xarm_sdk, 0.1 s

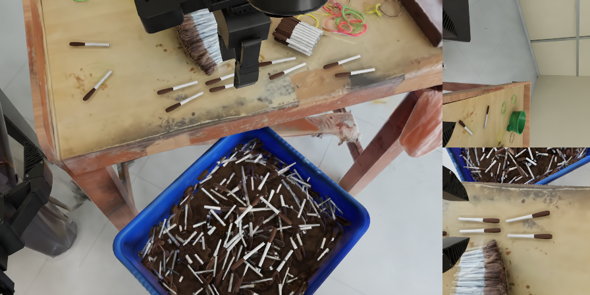R 507 -112 49, -1 0 -100, 100 -4 -1, 45. L 472 234 103, 95 -14 -28, -14 -99 1, 94. Camera 152 51 609, 39 -15 -91, -36 -93 0
right.set_servo_cartesian([506.5, -112.0, 48.8, -179.3, 0.2, 87.6])
right.set_gripper_position(409)
left.set_servo_cartesian([471.6, 233.7, 103.2, 178.8, -73.8, -6.9])
left.set_gripper_position(850)

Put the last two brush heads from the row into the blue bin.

right.set_servo_cartesian([512.3, -114.5, 48.0, -179.6, 0.2, 87.6])
right.set_gripper_position(421)
